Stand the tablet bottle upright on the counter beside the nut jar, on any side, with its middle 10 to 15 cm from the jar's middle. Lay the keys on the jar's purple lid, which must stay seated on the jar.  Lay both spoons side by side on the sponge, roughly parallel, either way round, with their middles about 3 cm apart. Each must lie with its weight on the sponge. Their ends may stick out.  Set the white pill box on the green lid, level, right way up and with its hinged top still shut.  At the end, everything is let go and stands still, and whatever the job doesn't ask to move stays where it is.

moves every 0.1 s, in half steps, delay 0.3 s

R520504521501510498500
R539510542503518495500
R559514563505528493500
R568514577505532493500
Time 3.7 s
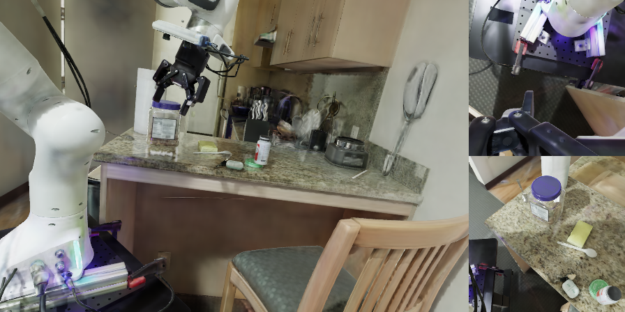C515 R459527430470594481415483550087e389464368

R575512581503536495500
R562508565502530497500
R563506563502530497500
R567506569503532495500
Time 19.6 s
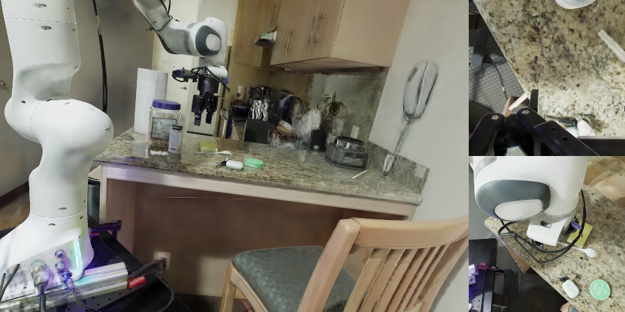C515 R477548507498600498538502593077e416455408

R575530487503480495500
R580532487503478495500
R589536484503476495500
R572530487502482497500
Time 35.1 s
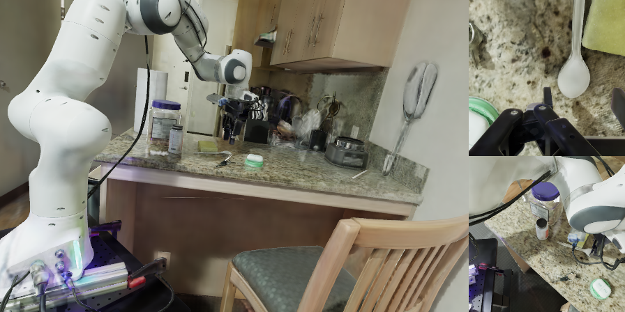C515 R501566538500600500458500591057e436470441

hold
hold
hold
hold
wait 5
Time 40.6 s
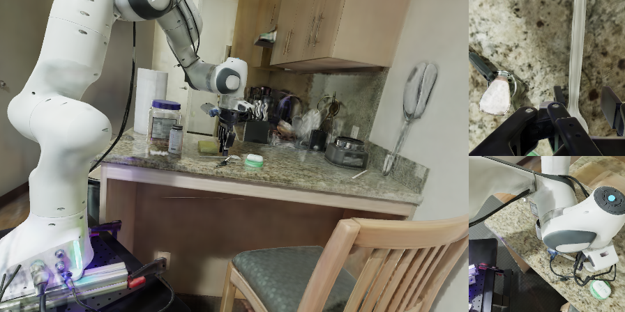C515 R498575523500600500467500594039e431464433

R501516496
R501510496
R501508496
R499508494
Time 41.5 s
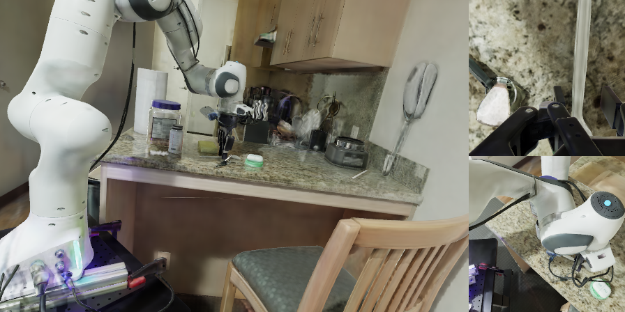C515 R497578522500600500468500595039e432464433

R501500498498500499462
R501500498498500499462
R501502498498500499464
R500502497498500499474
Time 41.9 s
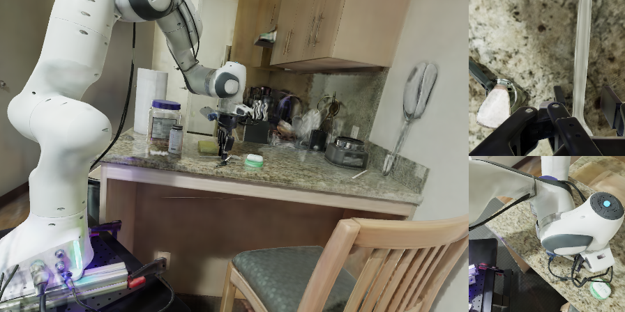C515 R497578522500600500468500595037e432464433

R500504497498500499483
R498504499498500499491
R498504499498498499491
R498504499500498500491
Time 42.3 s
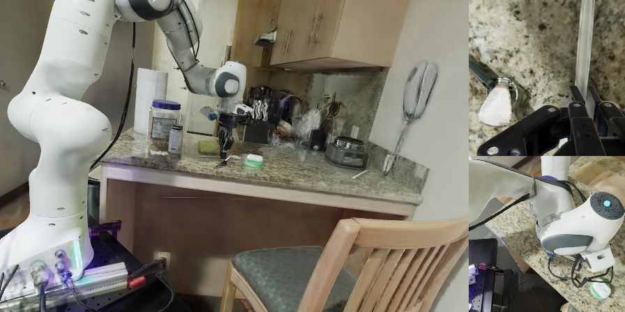C515 R498578522500600500469500595009e432464433

hold
R498504499
R498504499
hold
R498476499
R497446500500494500491
R492430511500478500491
R486414520499462502491
R482426526497450500491
R481446528497444500491
R482464529496442502491
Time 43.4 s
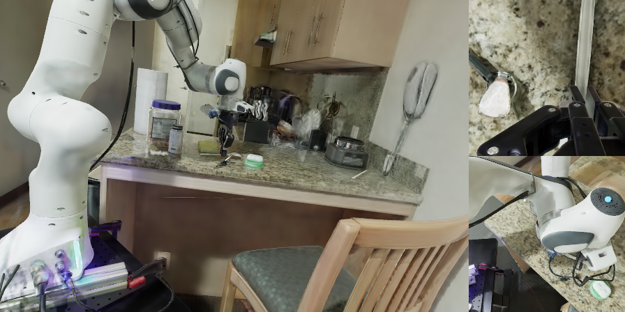C515 R497574524501600501465500594009e431464432

R482476529496440502491
R485480531496438502491
R488482535496438502491
R489484536496438502491
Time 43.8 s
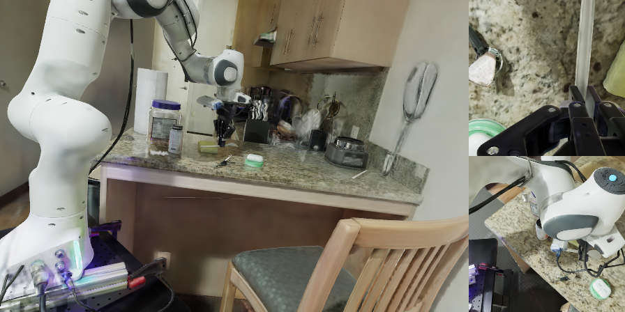C515 R494567529502600501440500580009e430463432

R490484539496438502491
R491484538496438502491
R491484538496438502491
R491484538496440502491
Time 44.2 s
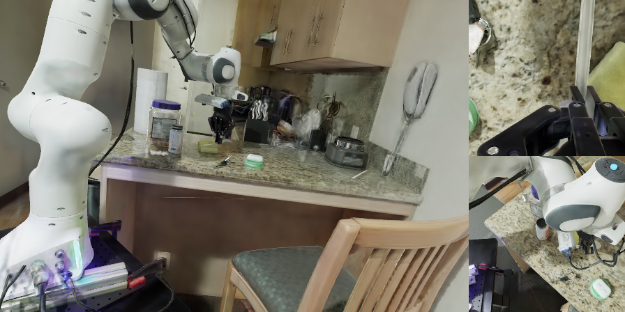C515 R491566533501600502422500563009e430464433

R493484539497440500491
R493484539497438500491
R491482540497438500491
R490482539496438502491
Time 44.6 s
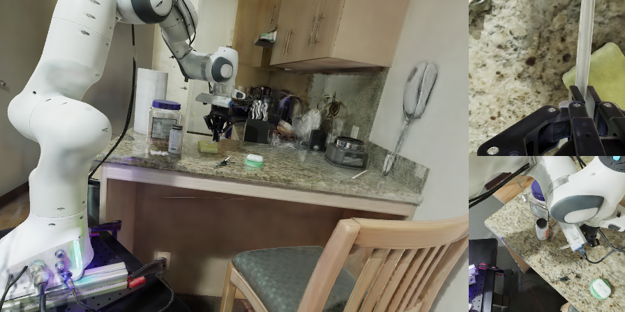C515 R488566538501600502408500539009e431465436

R490482539496438502491
R493490539496438502491
R493498539496438502491
R497512532496452502491
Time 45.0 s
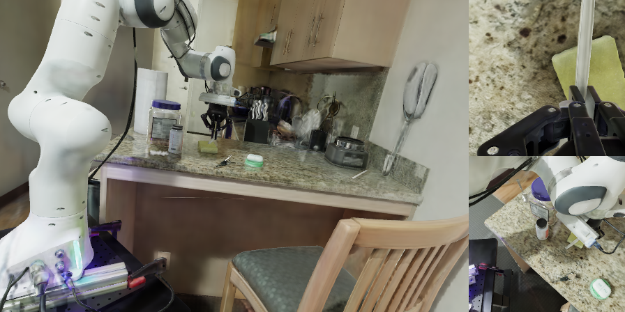C515 R485565544501600502400501507009e432467439

R501520523497468500491
R504522515497478500491
R506518512499484502491
R507512515500486500491
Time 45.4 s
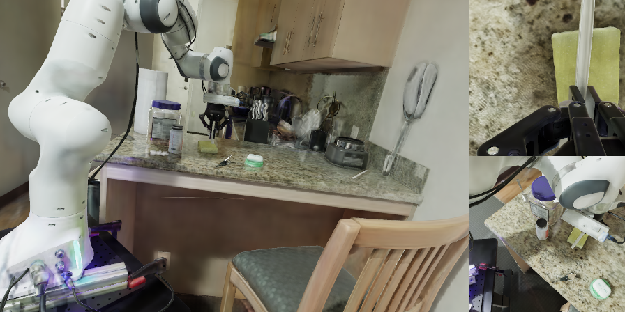C515 R483566548501600501401501486009e433469441

R509508516502488501491
R507508517503488500491
R507508517503490500491
R509506516503490500491
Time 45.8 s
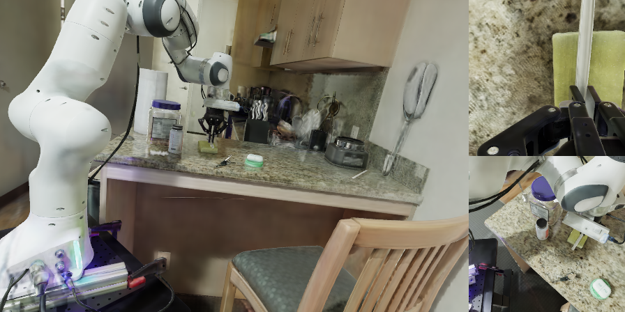C515 R482571548500600499402500481009e434470443

R508502513503490500491
R506496512503492500491
R508492510501492498491
R508492510501492498491
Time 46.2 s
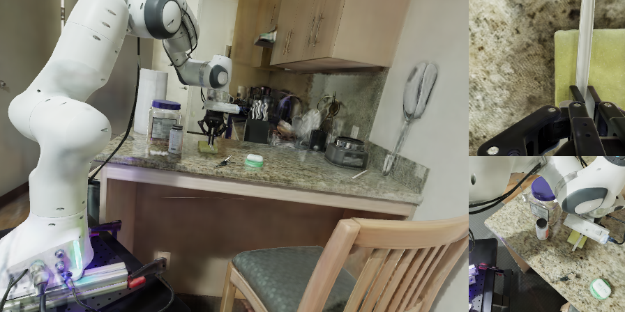C515 R482573548500600500402500479009e434471444

R508492510503494500491
R506492509
R504494508
R503496507
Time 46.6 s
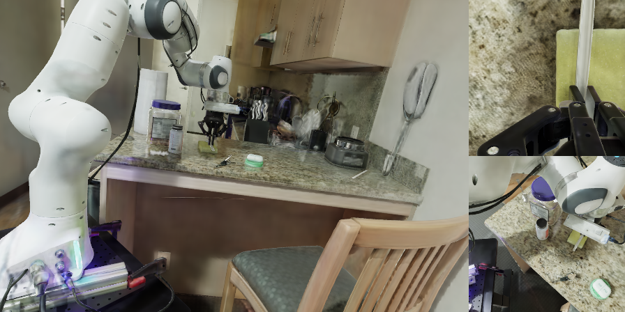C515 R482573549501600500403501477009e434471444

R499500504
hold
hold
hold
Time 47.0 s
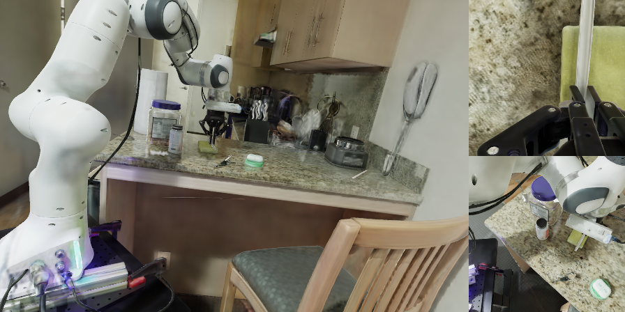C515 R483572550501600501403501476009e435472444

hold
hold
hold
R498498499499500502514
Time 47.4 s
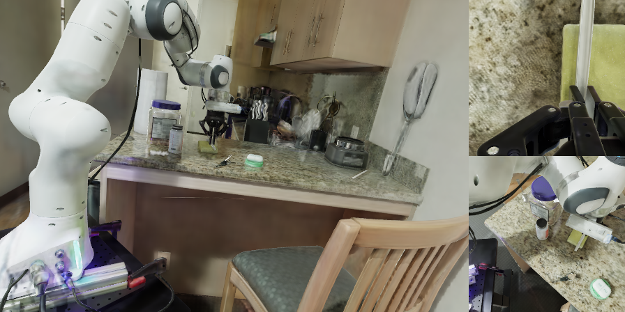C515 R483573550501600501403501476009e435472444

R498498499499500502514
R498498499499500502514
R497500498499500502506
hold
hold
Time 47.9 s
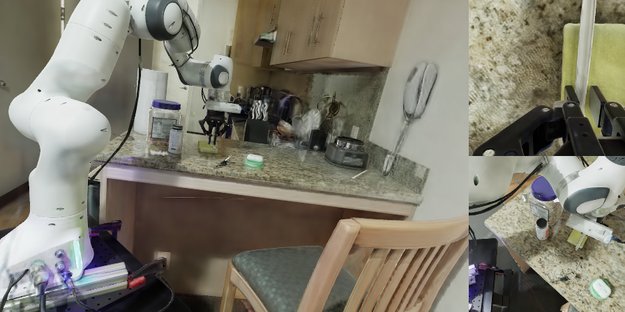C515 R483572550501600501403501476020e435472444

hold
hold
hold
hold
hold
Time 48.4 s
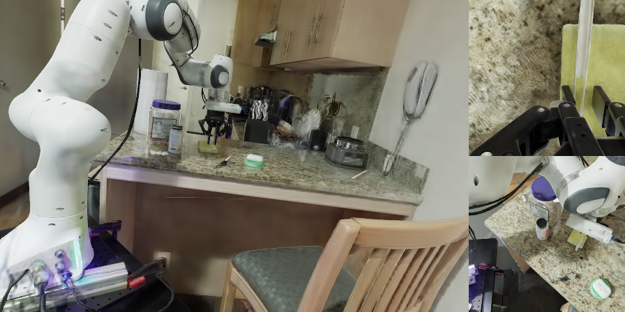C515 R483573550500600501403501476023e435472444

R503470495500502500500
R505442489500504500500
R514436463500516500500
R523438436501526498500
R527448416500534497500
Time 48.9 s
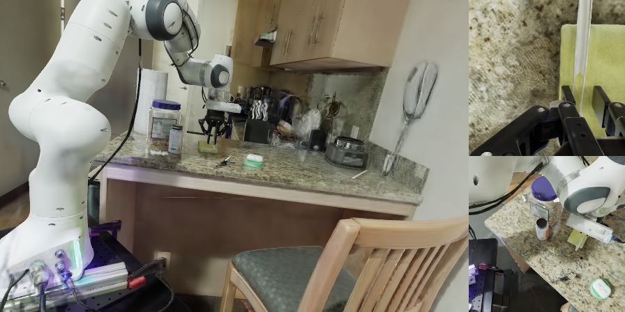C515 R483571550500600500403500476023e435471444

R526468399500542497507
R521484390498544499507
R515494391498544499505
R515500391500544497500
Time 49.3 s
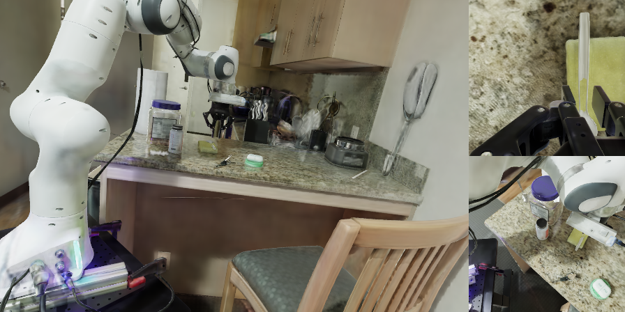C515 R488563543500600501401500487025e434468439

R518502391502546497500
R518502398503544495500
R518502398503544495507
R517500402505544493507
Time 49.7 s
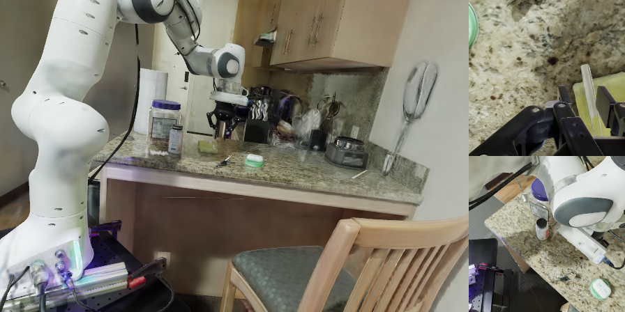C515 R492562531499600498400499504030e432464433

R515500413506540495505
R509500428506534495500
R505500437505528496500
R502500448503524495500
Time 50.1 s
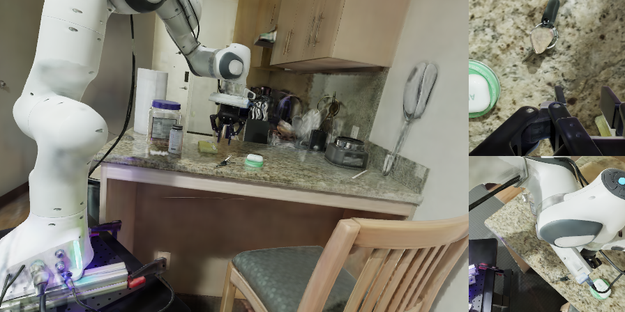C515 R497563518499600498403499523037e430461427

R502502455503522495500
R503502461505520493500
R502502465505518493500
R501500467505516493500
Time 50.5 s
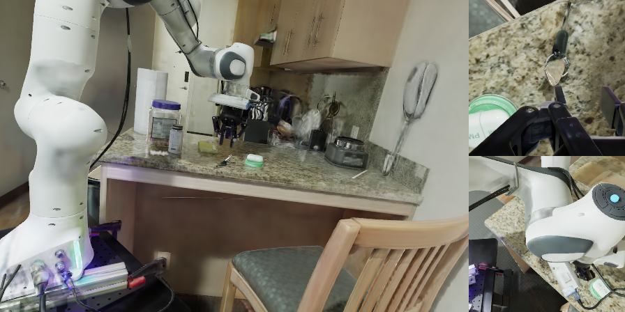C515 R499563510498600498406499534037e428459422

R501500467503516495500
R503500468503516495500
R501500471503514495500
R499500477503512495500
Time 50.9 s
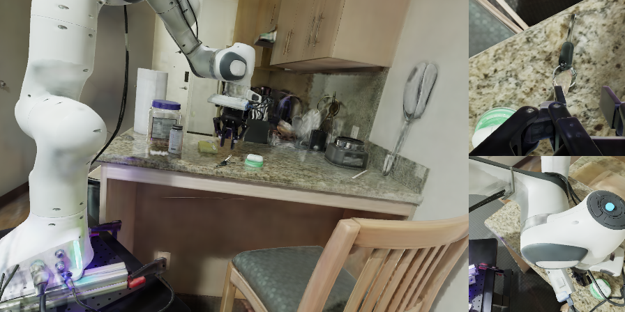C515 R500563506498600498408499539037e427459420

R497500483505510493500
R498500486505508493500
R496500488503508495500
R496498488503508495500
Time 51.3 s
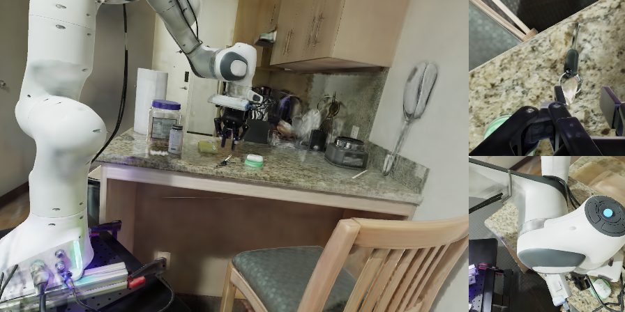C515 R501563504498600498410499543037e427458419

R496498488503506495500
R497498491
R497500493
R498500496
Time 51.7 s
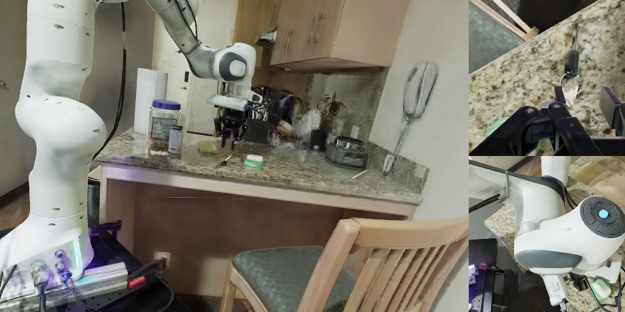C515 R501563503500600500411500545037e426458418

hold
hold
R503502502
R505502503
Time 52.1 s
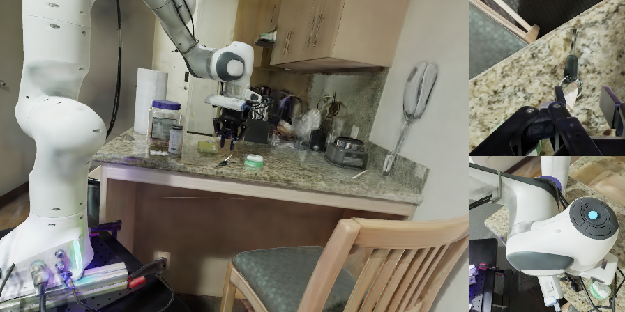C515 R500563502500600501411500546037e424457416

R503502502
R503502502
R503502502
R503502502
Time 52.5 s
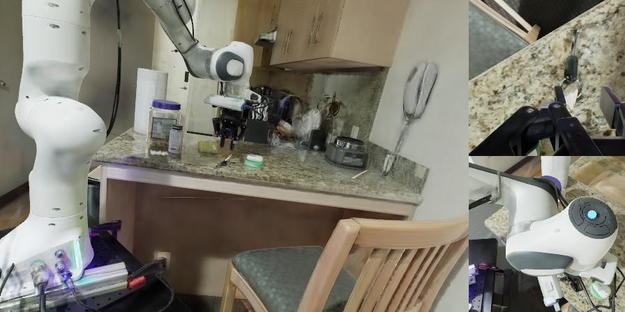C515 R500563502501600501411500546037e424457416

R503502502
R503502502
R502502504
R502502504
R502500504
R502500504
R503498502
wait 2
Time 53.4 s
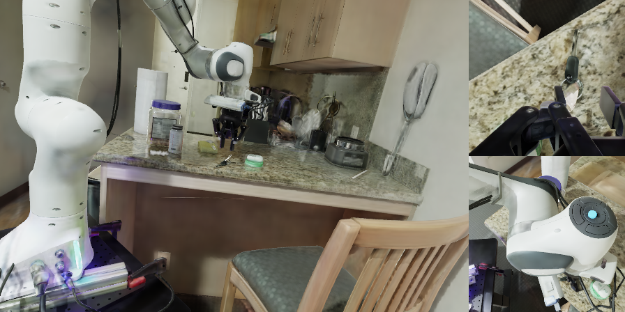C515 R500563502501600500411501546037e424457416

hold
hold
hold
R495526489499504502500
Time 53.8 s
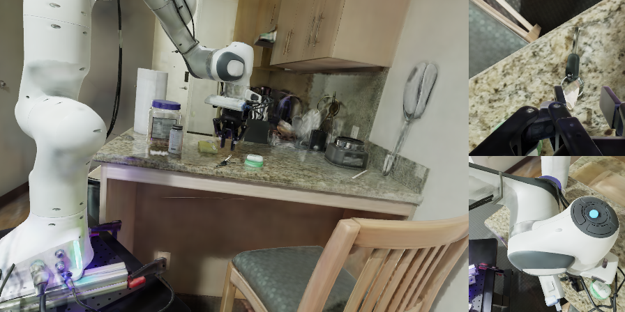C515 R501563503501600500411501546037e425457417

R489552480499510502500
R489570478499508502500
R488578479
R489564485
R491548489
R491528491
R493516493
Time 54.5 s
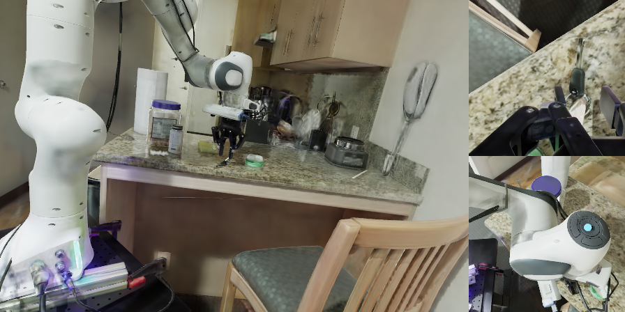C515 R500572500500600499413501549037e426458418

R493510493
R495508494
R495508494
R495506494
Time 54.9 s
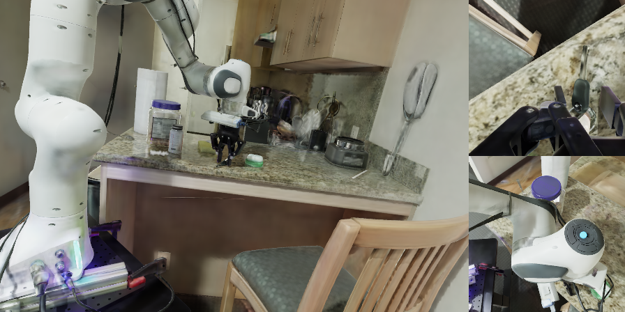C515 R499577500500600499413501549037e427459420

R495506494503500500463
R495504494503500500463
R495504494503500500466
R495502494503500500475
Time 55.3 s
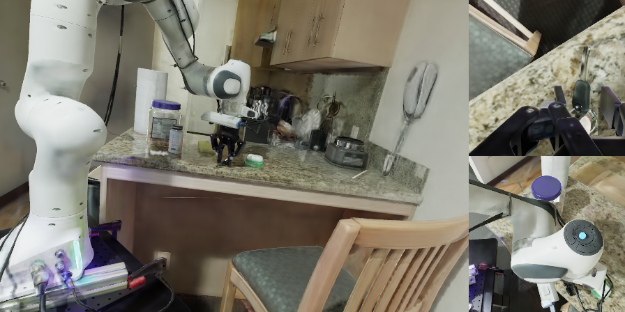C515 R500577500500600499413501549036e427459420

R493500495503500500484
R492500494502500501487
R492500494502500501487
R493500495499500502487
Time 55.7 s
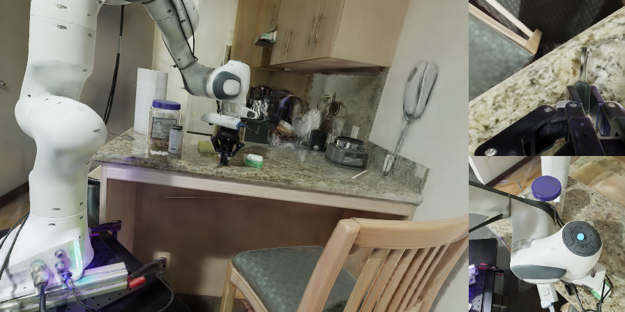C515 R500578500501600499413501549014e427459420

R495500497
R496500499
R496500499
R496500499
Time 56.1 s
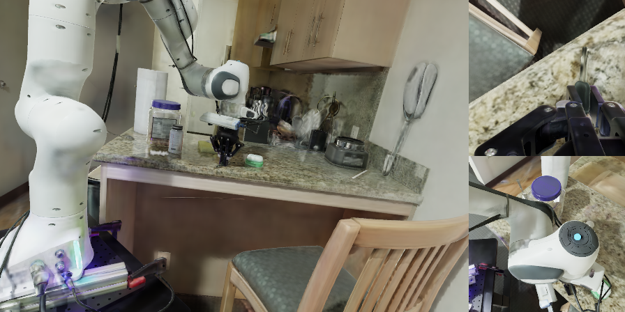C515 R499578499501600500413501549014e427458419

R493472500
R491442503499498502490
R469402517500486500490
R452368535502476501490
R429354553503462500490
R415356563501454498490
R407366567500448500490
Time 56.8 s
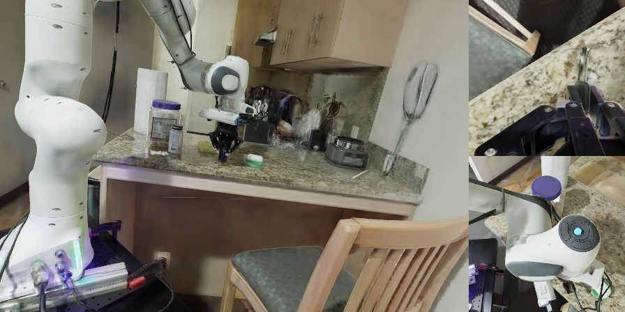C515 R497572500500600499412501547014e424457417

R404374567500446500490
R408378570499444502490
R409380571499444502490
R408380572499444502490
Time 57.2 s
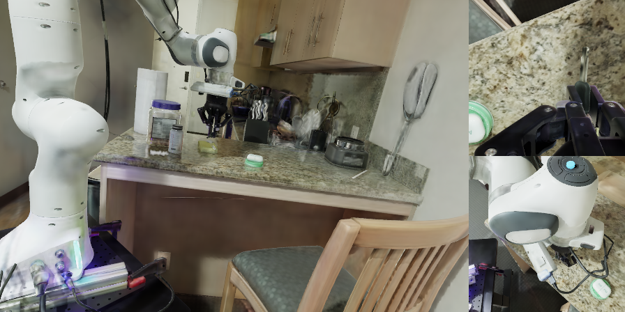C515 R483553508501600500404501528014e418455411

R409380575499444502490
R416398568500448503490
R425416565500452503490
R433432561500456503490
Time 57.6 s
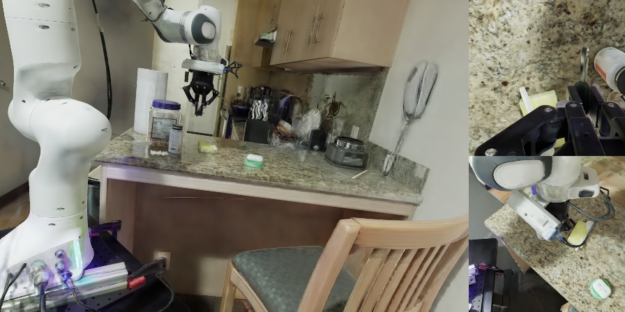C515 R468537517501600500400501501014e414455410

R435452562499456502490
R431466567498456503490
R437478566498458503490
R439496567498460503490
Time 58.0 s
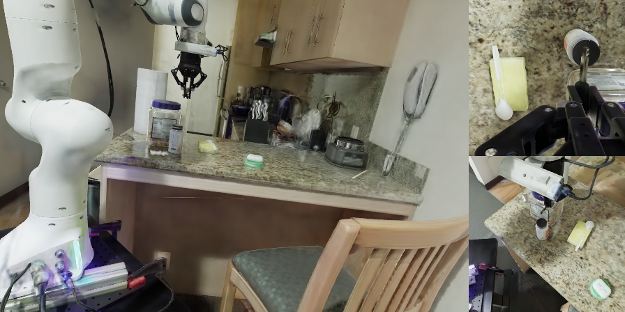C515 R454525525502600501403502478014e413455411

R443508565498460503490
R445516562498462503490
R459512552499470502490
R475516546500478500490
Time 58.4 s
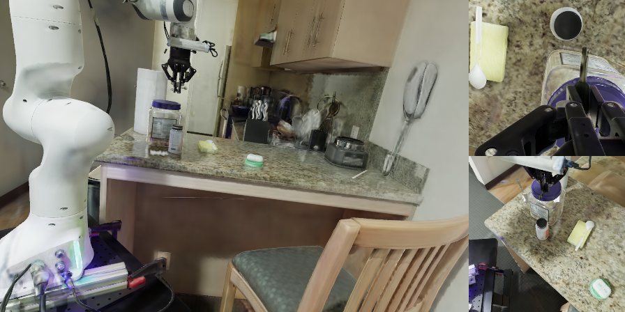C515 R443523532501600501409502459014e413456414

R490518539502486501490
R498520535503488500490
R502520533503490500490
R501520530503492500490
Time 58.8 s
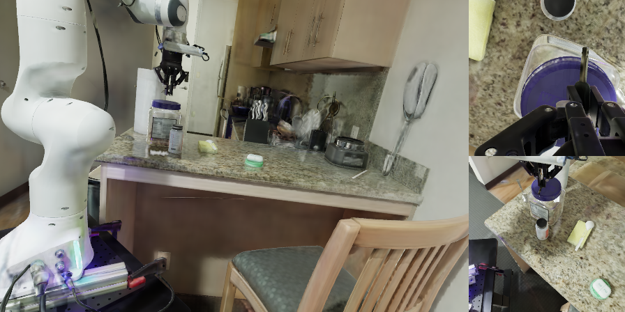C515 R435528536500600499415499447014e413457418

R501518527504492498490
R500516524504492498490
R500516522504492498490
R500514522504492498490
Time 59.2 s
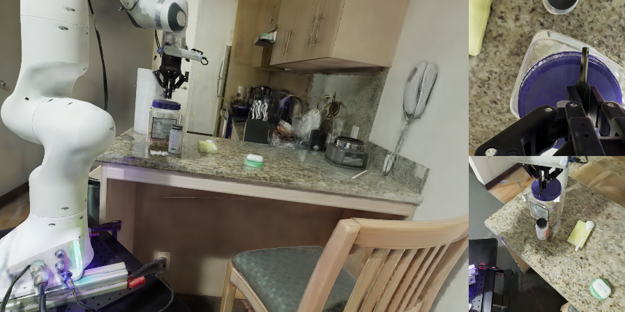C515 R435531537499600499416499445014e414457420

R502510521504494498490
R505504521504494498490
R505500521504496498490
R506498519504496498490
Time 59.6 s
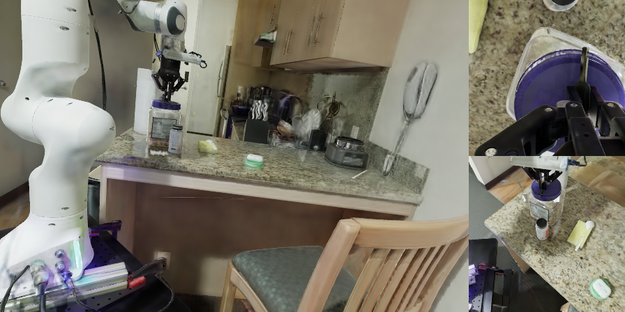C515 R434534538499600499417499444014e414457421

R506498519504496498490
R506498519504496498490
R506500516
R505498513
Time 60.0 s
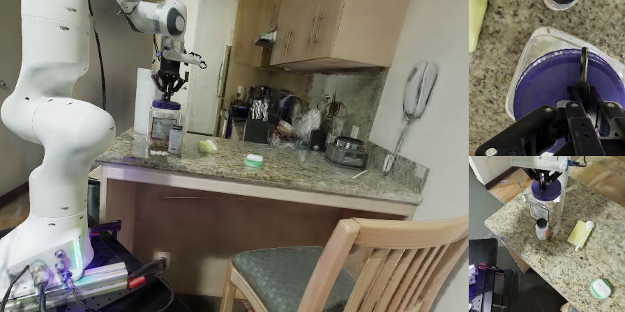C515 R434534538499600499417499444013e414457421

R505498511
R504498508
R504498505
R502498504
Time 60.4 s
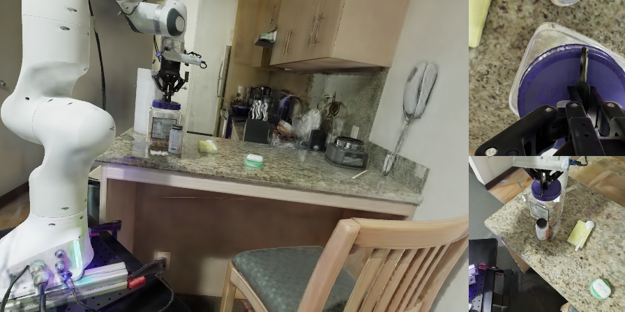C515 R434534540500600501418500443013e414457421

hold
hold
hold
R501498496
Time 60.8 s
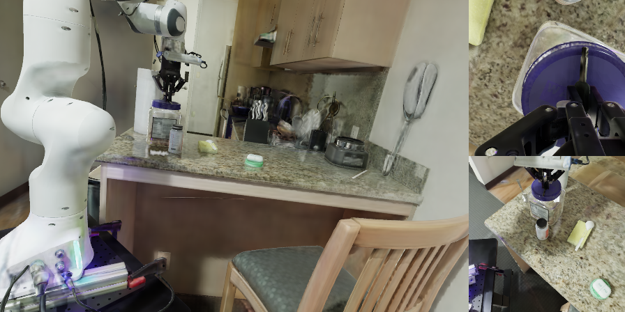C515 R434534541500600501418501442013e414457422

R501498496
R501498496
R499498494
R498498496
R498498496
R499498494
R501498496
R501498496
R501498496
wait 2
R500500497500500500519
R498500499500500500519
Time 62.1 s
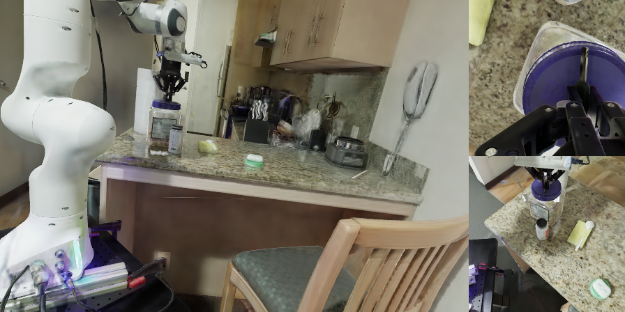C515 R435534541500600500418500442013e414458422

R498500499500500500519
R498500499500500500511
hold
hold
